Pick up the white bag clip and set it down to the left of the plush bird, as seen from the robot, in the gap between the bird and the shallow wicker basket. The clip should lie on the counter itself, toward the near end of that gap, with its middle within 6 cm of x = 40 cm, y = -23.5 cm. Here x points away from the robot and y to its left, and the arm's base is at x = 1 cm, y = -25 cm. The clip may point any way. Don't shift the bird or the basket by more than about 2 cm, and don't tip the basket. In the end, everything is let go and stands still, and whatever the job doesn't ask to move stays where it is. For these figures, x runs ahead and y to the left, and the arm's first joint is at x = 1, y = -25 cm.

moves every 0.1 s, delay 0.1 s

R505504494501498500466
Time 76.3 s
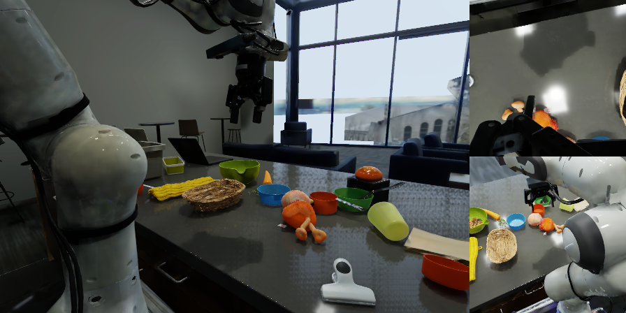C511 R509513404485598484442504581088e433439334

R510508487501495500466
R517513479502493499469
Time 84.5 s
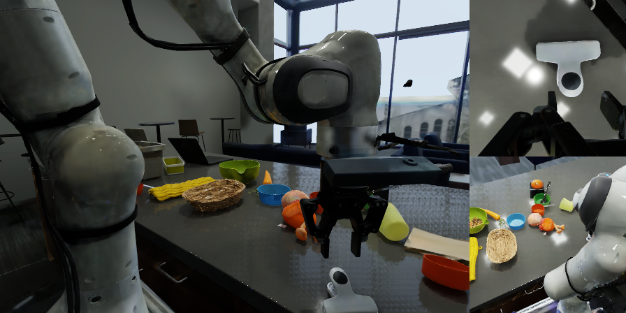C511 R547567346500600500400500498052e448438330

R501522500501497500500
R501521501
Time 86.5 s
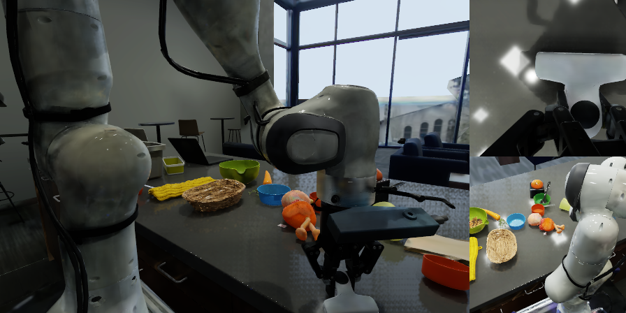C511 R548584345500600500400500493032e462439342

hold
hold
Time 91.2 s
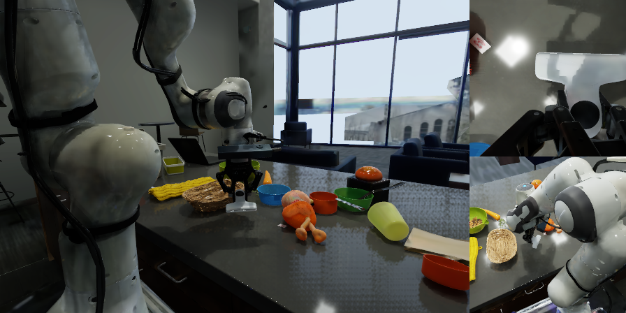C511 R506572423500600500400500493032e450437346

R500512502
R499510501
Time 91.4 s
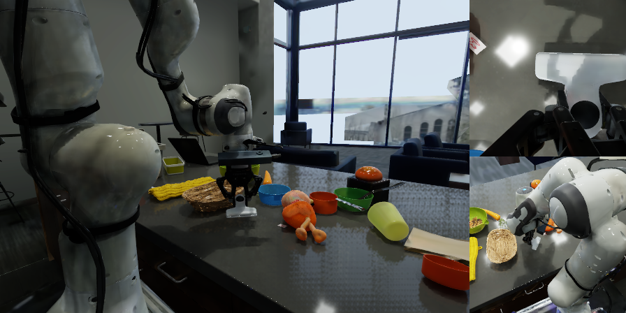C511 R506576423500600500400500493032e451437349

R500509501
R500512500
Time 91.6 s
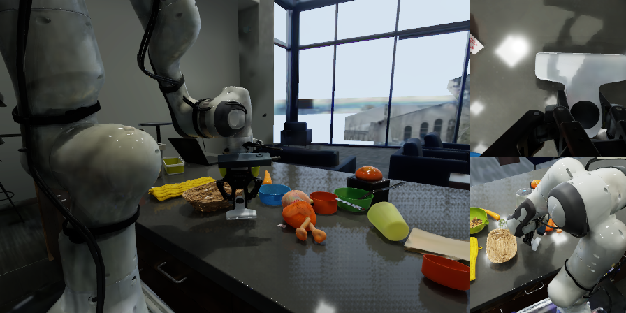C511 R506577423500600500400500493032e452437350

R500511501
R500509501
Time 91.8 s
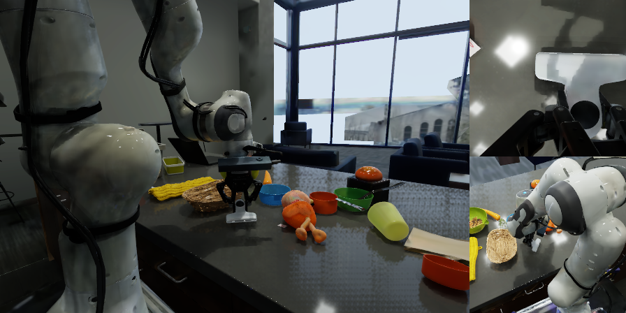C511 R506580423500600500400500493032e453437352

R499508501
R500509500
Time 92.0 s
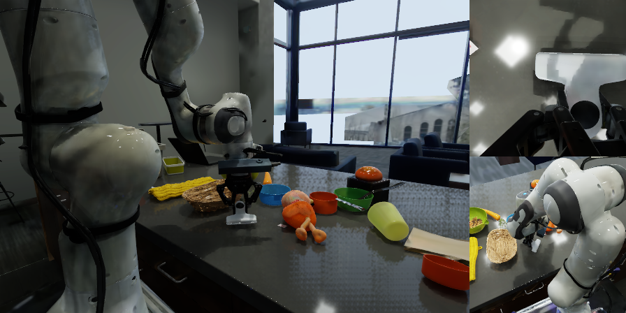C511 R506581423500600500400500493032e454438354

R500508500
R500505500
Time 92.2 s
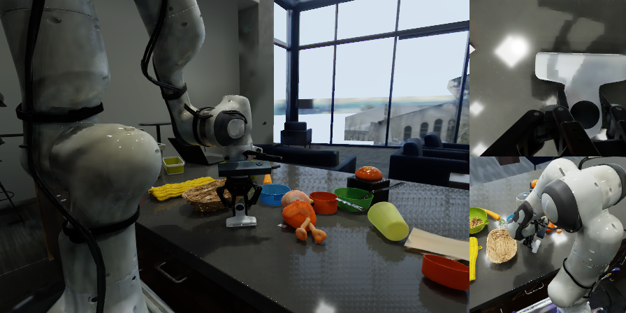C511 R506583423500600500400500493032e454438355

R500502500
hold
